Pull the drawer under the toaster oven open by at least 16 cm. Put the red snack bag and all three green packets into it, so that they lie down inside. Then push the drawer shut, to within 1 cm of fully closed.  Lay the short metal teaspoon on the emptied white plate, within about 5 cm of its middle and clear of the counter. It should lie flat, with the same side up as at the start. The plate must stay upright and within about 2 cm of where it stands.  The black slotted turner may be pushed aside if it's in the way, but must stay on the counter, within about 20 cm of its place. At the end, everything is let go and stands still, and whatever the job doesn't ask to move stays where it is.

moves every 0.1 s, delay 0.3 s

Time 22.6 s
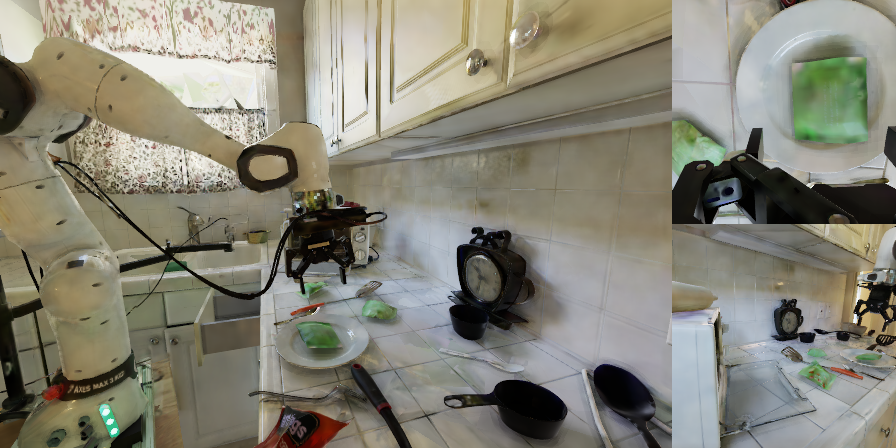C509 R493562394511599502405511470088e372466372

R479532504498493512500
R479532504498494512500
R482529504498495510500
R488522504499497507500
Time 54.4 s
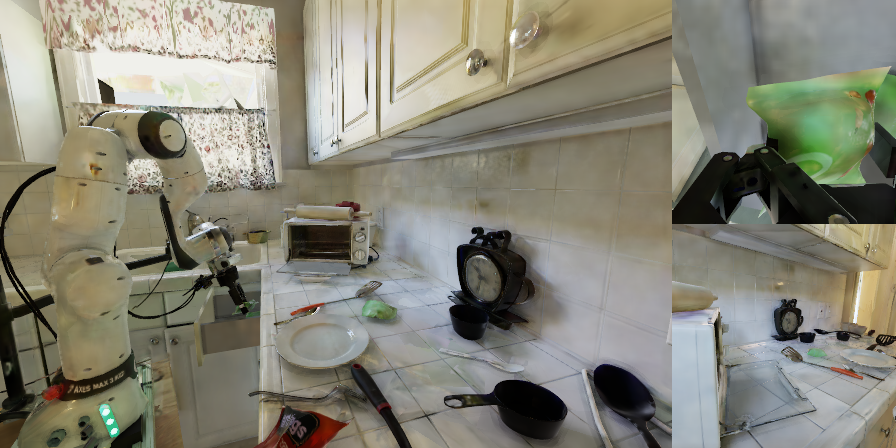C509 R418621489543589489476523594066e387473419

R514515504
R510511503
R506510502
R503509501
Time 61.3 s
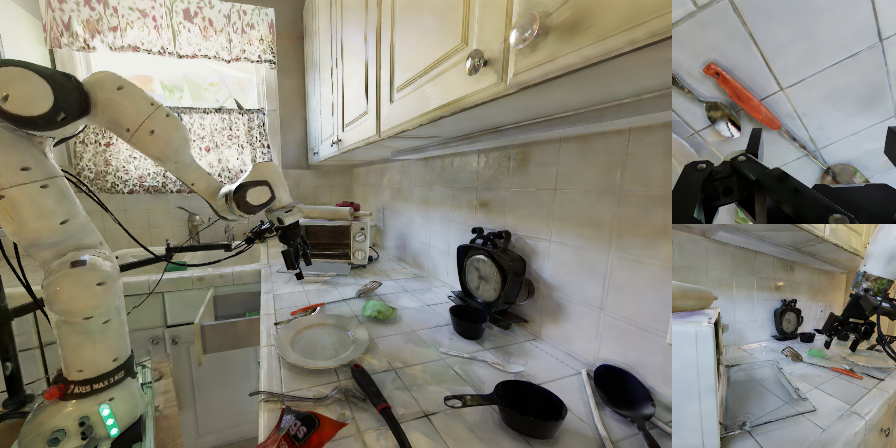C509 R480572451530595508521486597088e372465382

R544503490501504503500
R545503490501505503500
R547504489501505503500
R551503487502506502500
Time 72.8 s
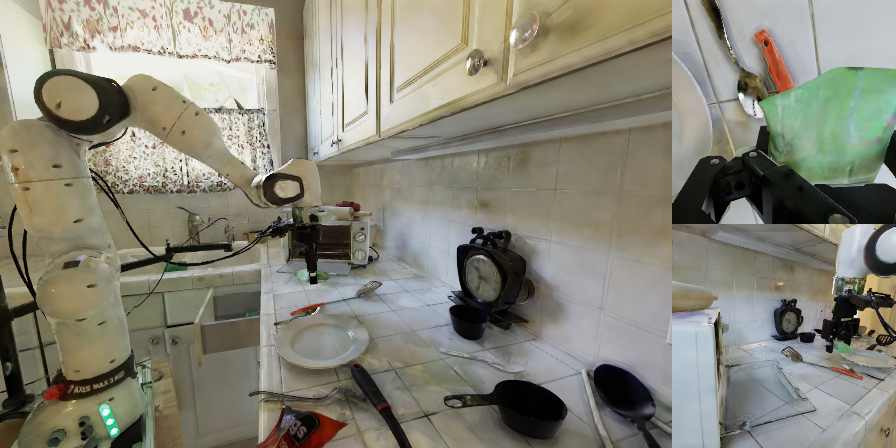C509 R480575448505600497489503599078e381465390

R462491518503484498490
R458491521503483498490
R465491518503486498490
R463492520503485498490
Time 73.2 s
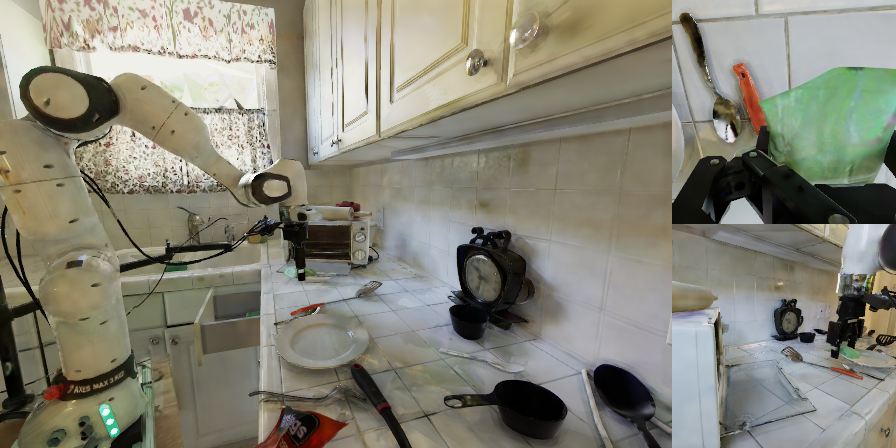C509 R469574453506600497477504597078e376465388

R461492521504483499490
R456493524504481499490
R463493521504485500490
R462493523505491499490
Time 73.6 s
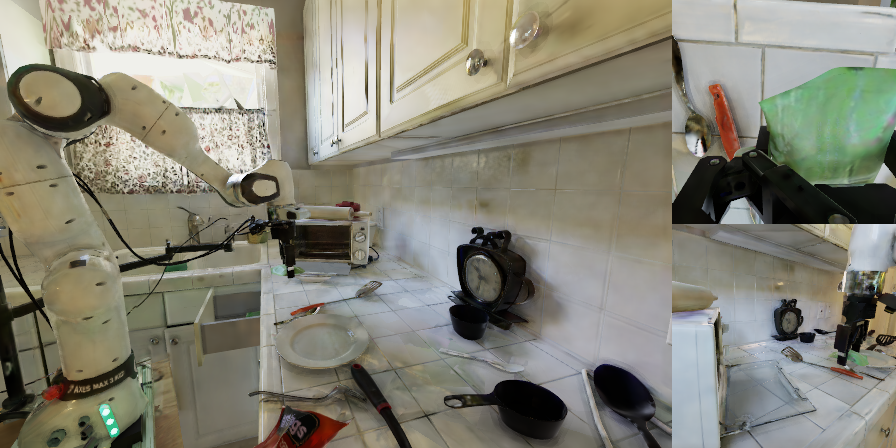C509 R459574459506600497464505593078e372465386

R460494524505496499490
R456495527506500499490
R463495523506502499490
R462496525506504499490
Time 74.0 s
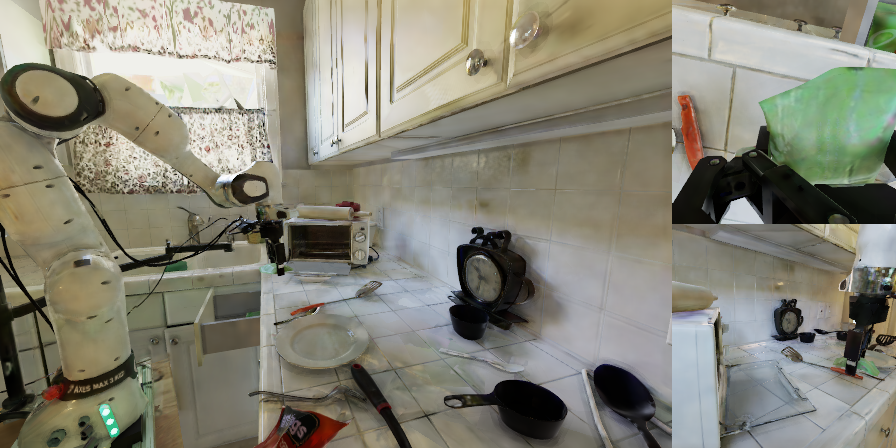C509 R448575466507600497455506589078e369465384

R462497526507505498490
R458498530507506498490
R465497526507505498490
R465499527507506498490
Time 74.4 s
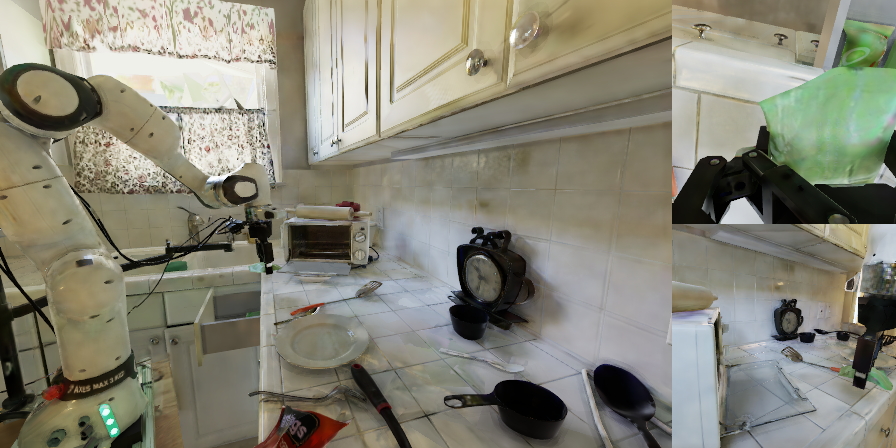C509 R437576472507600497458506590078e366465384

R465501528507507498490
R462504531508508498490
R468503527507506498490
R467508527507507499490
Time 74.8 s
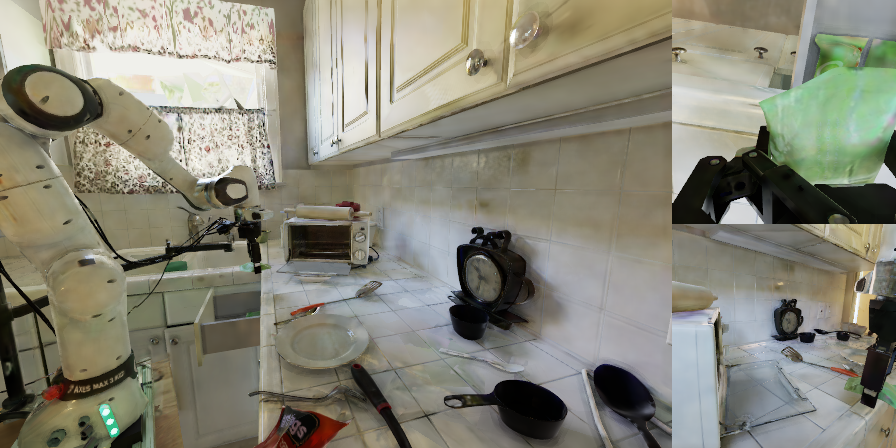C509 R429577477509600497462506592078e365465384

R467514527506508499490
R464519530506509499490
R471517526506507499490
R474523522503504500490
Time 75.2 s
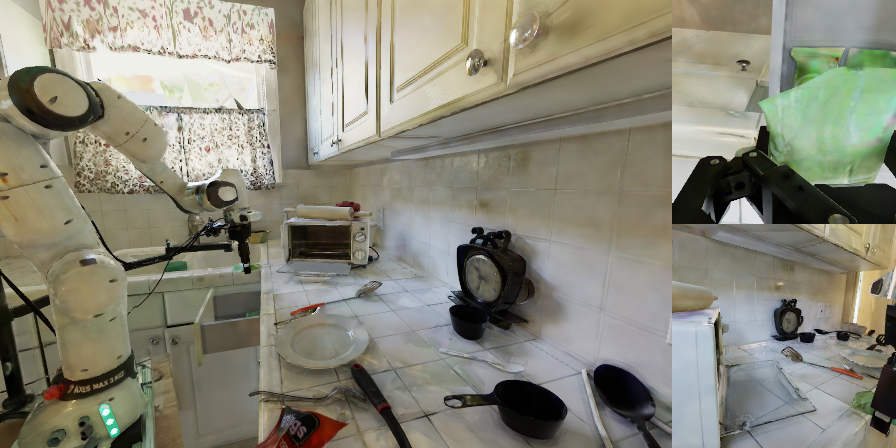C509 R418581484511599498470505595078e364465387

R477528519500502501490
R477534518498501501490
R482528517
R486531517499500500490
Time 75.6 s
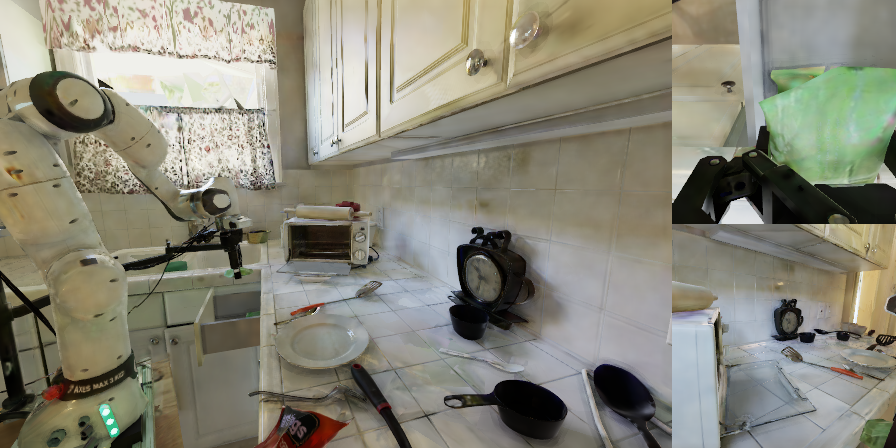C509 R409588487510599496475507597078e366465392

R489534515498500501490
R489539513497500501490
R491532513
R492535513498499501490
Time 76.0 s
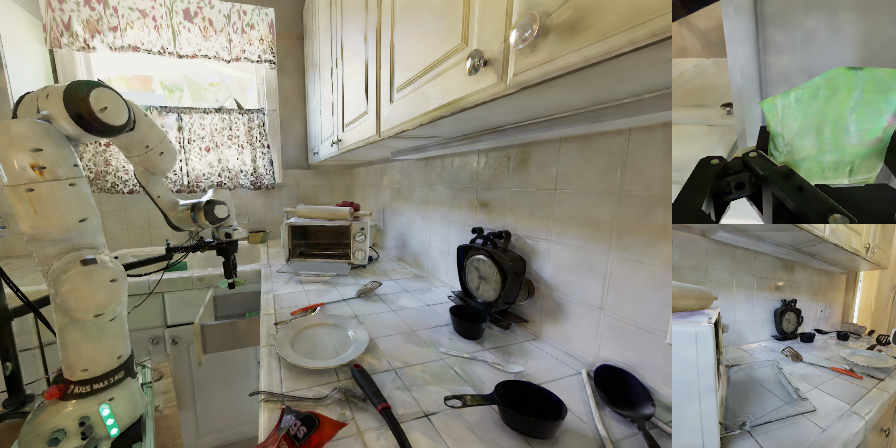C509 R405597488509599491476511596078e371466398

R492537512498499501490
R492537511498499501490
R492542510
R493544508
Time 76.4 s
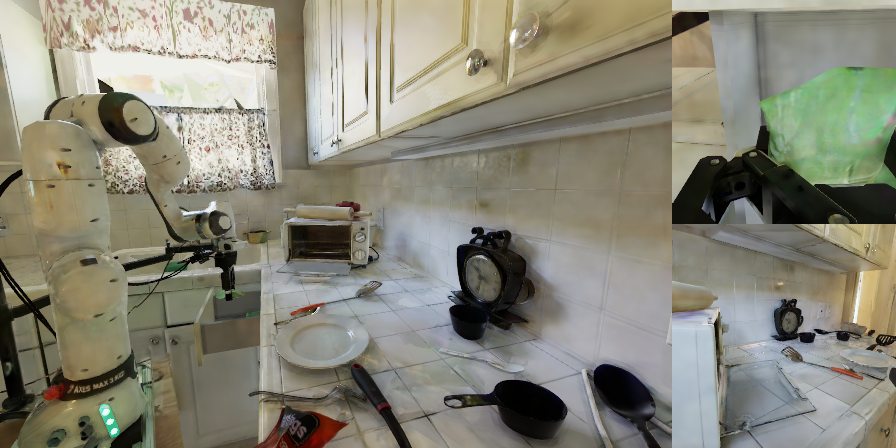C509 R402608487508598484476518595078e378468407

R494545506503500500490
R497541504503500500490
R498534504504500500490
R498528504504500500490
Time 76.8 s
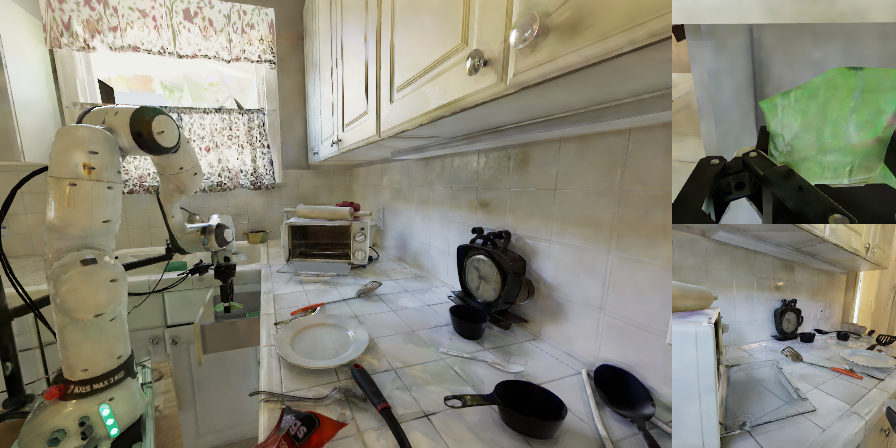C509 R400621486508598481475520595078e385471415

R499522504504499500490
R499515505504499499490
R500512505504499499490
R500509505504499499490
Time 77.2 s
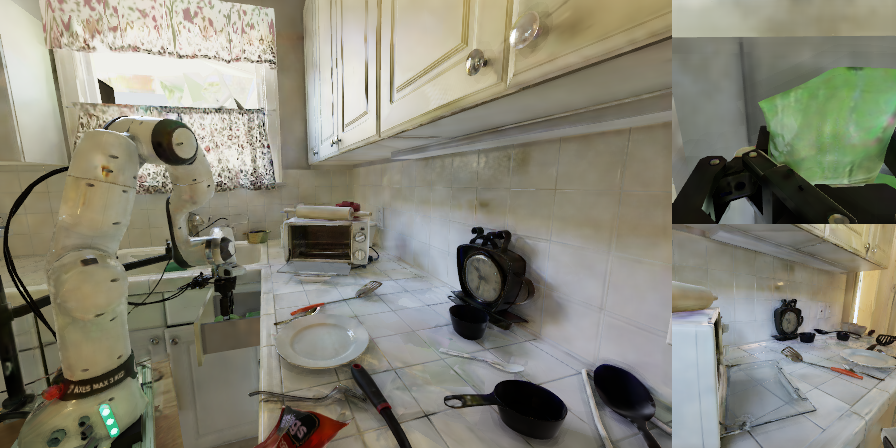C509 R400631484507598481476521595078e391476422

R500508504504499499490
R500507504504499499490
R500507504504499499490
R500507503504499500490
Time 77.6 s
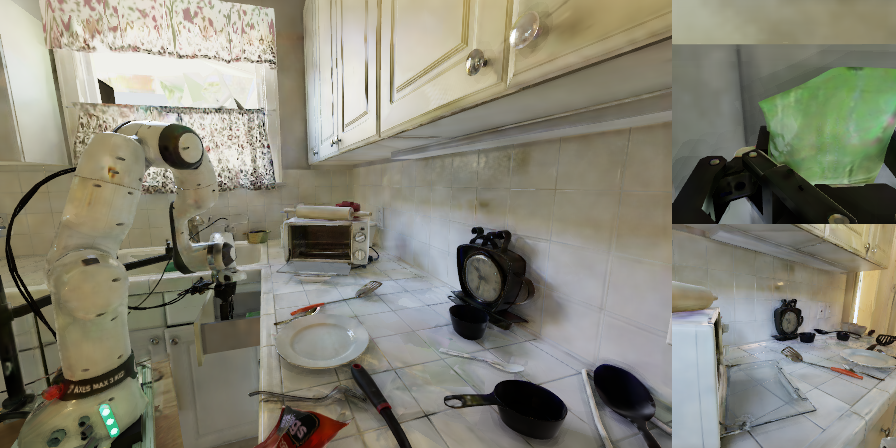C509 R400634483507598480476521595078e393477424

R500507503504499500490
R499505503504499500490
R499503504504499499490
R498501505504499499514
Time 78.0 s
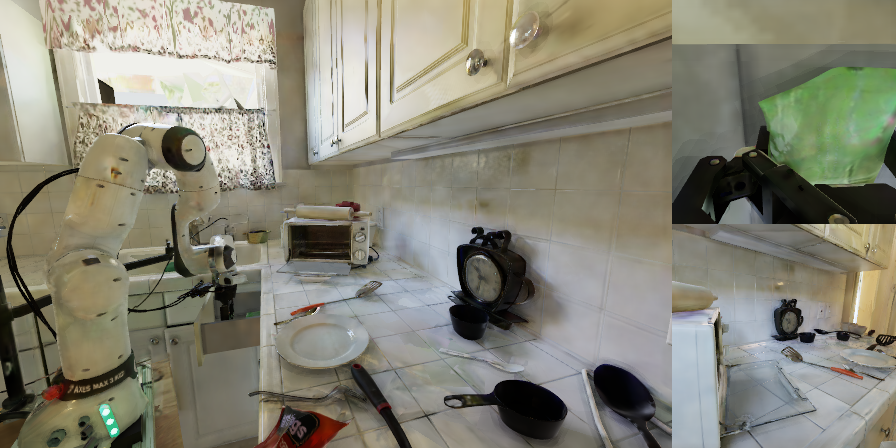C509 R400637483507598480476521595078e394478425

R498500506504499499507
R498499506504499499507
R499499506504499499500
R499499504503499499500
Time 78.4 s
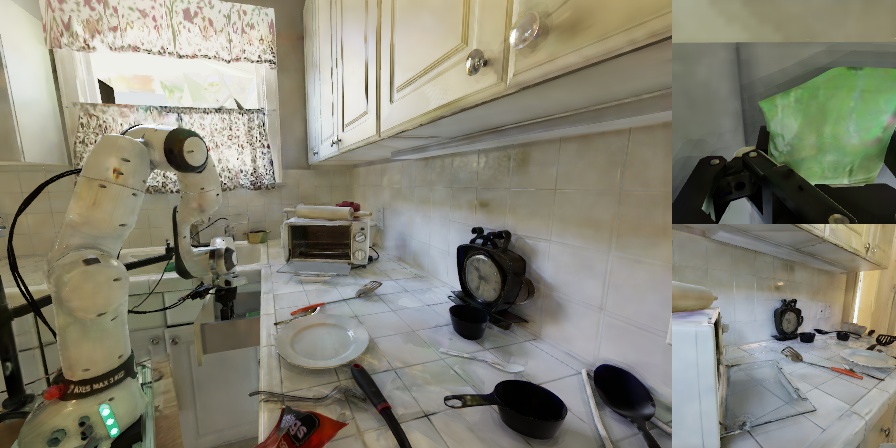C509 R400637482507598481476520595083e394479426

R499498502
R500498500
R501497499
R501497499
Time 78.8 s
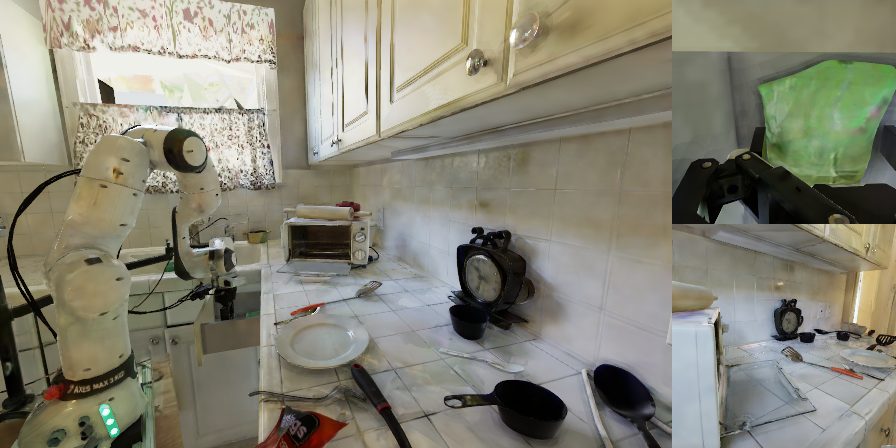C509 R400638484508598483476518595084e394479426

R501497499
R501497499
R501497499
R500498499
hold
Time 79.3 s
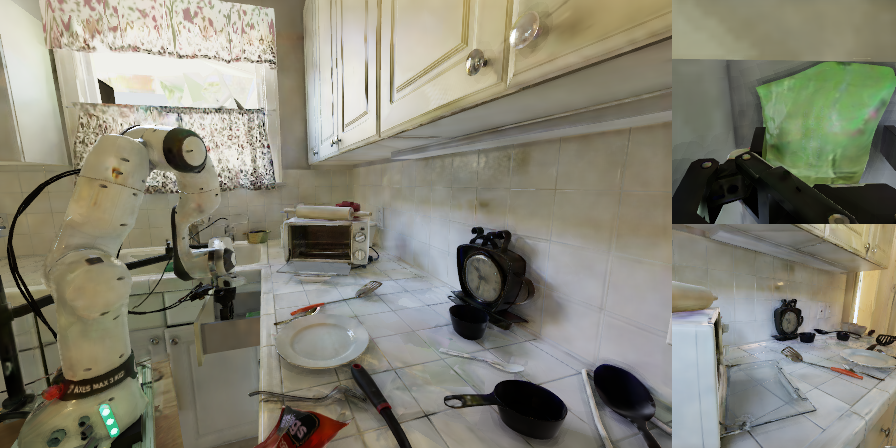C509 R400638484508598484475518595084e393479426

hold
hold
hold
R500494502
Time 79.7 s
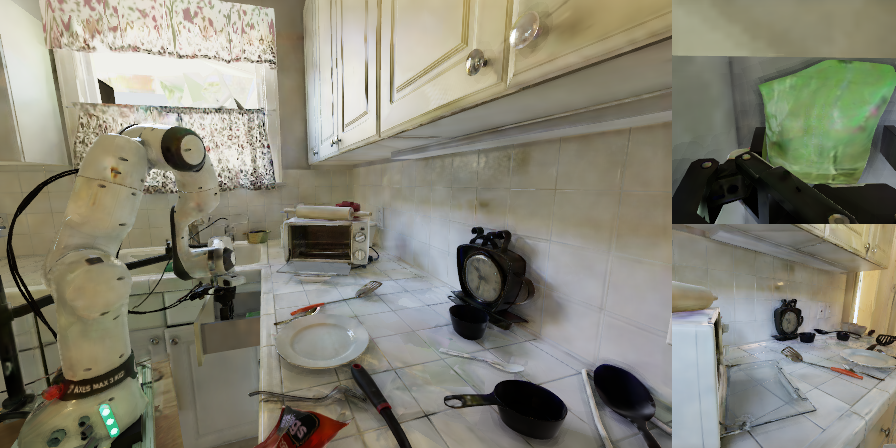C509 R400637484508598484475518595084e393478425

R500488503
R500470507
R500454510
R502435510
R505423510500499501500
R510418505503498500500
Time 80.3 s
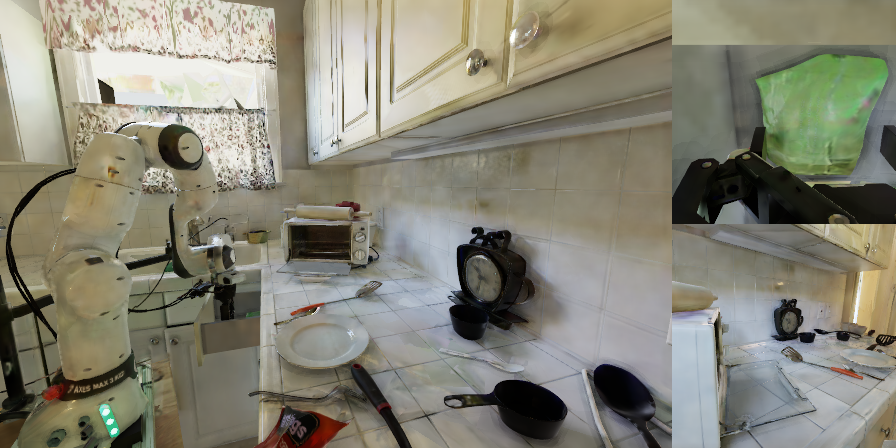C509 R400630486509598485477517596084e389474420

R514417499507498498500
R518419491509498497500
R520421483510498497500
R527427473510497496500
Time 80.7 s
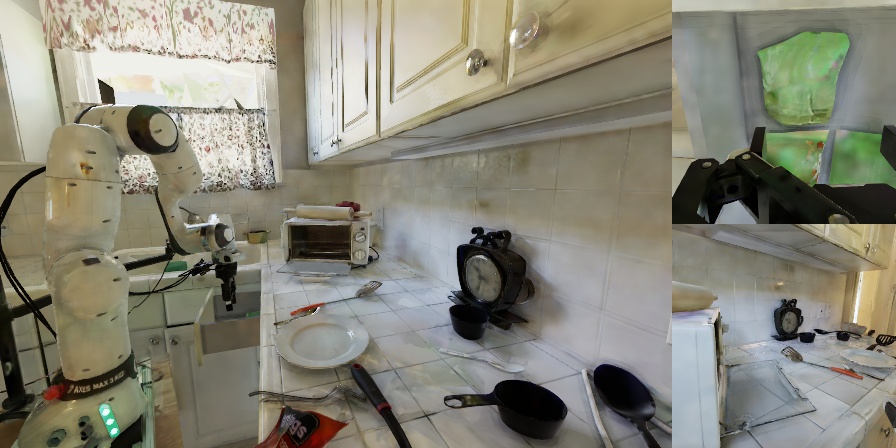C509 R403610490510599489477513596084e379469408

R534433467510497496500
R537449462507496499500
R535462461503495502500
R533473463501493504500
